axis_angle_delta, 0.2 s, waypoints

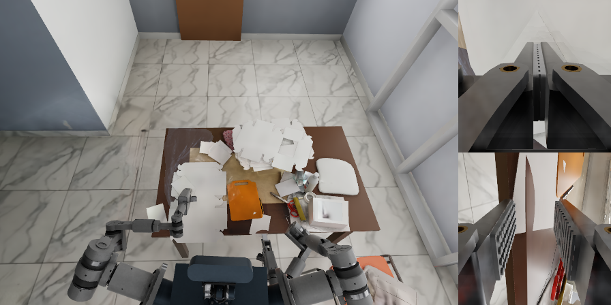R 248 -205 25, 91 8 -41, 41 3 91, 27. L 492 201 32, 72 -1 -69, -69 1 -72, 0. Camera -115 -5 1318, 56 0 -83, 3 -100 3

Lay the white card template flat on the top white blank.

right position: -0.1 0.0 -0.5; rotation: -0.39 -0.30 -0.87 0.5; gripper: 3.2
left position: 2.2 1.9 0.2; rotation: -0.09 -0.89 0.44 1.0
